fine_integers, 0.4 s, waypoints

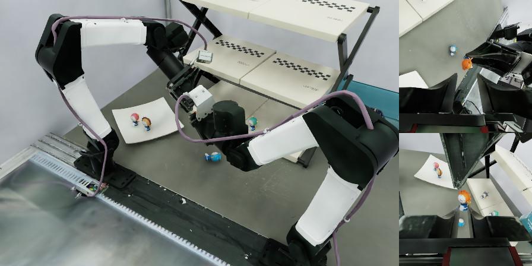R 195 73 153, 56 81 -21, 81 -47 36, 21. L 208 126 187, 0 -76 -65, -58 -53 62, 51. Camera -395 -261 700, 65 38 -65, 51 -86 0
19537,7259,15294,-17177,-13601,-16964,2096,20754,12608,18738,21844,-7021,3301,5116

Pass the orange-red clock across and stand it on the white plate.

19535,7265,15219,-17189,-13618,-16949,544,21187,9633,16361,20582,-7822,3140,5202
